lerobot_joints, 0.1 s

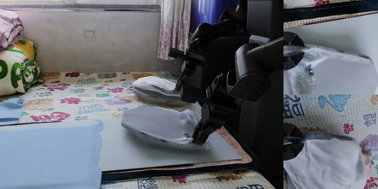R joints 15 -33 19 -111 -70 47 -65, 273 -299 107, 31 -31 -90, -18 -95 27, 10. L joints -12 53 -49 -93 80 36 12, 325 212 74, 25 -39 -89, -18 -92 35, 11. Camera 592 1034 494, -9 -95 -30, -100 10 0
{"right_j1.pos": 15.3, "right_j2.pos": -33.5, "right_j3.pos": 19.1, "right_j4.pos": -111.3, "right_j5.pos": -69.9, "right_j6.pos": 47.0, "right_j7.pos": -65.1, "right_grip.pos": 10, "left_j1.pos": -11.8, "left_j2.pos": 53.3, "left_j3.pos": -48.7, "left_j4.pos": -93.5, "left_j5.pos": 80.5, "left_j6.pos": 35.9, "left_j7.pos": 12.0, "left_grip.pos": 11}

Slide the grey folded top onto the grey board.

{"right_j1.pos": 15.1, "right_j2.pos": -33.1, "right_j3.pos": 19.6, "right_j4.pos": -110.4, "right_j5.pos": -69.0, "right_j6.pos": 46.4, "right_j7.pos": -64.5, "right_grip.pos": 0, "left_j1.pos": -12.0, "left_j2.pos": 52.6, "left_j3.pos": -49.3, "left_j4.pos": -91.7, "left_j5.pos": 79.4, "left_j6.pos": 35.8, "left_j7.pos": 10.9, "left_grip.pos": 0}
